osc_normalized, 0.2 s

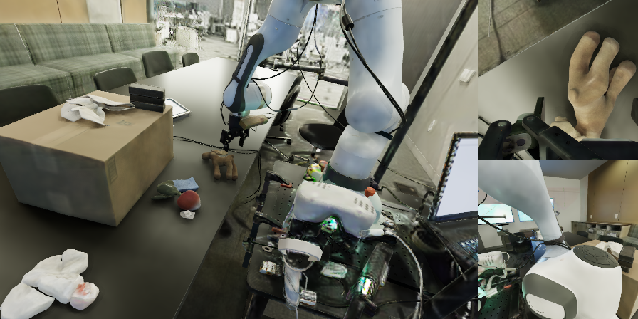R 401 -253 136, -2 0 -100, 50 86 -1, 87. Camera 199 652 664, 15 -83 -53, -95 -28 16

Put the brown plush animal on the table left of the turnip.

[0.000, 0.000, 0.000, 0.000, 0.000, 0.000, -1.00]
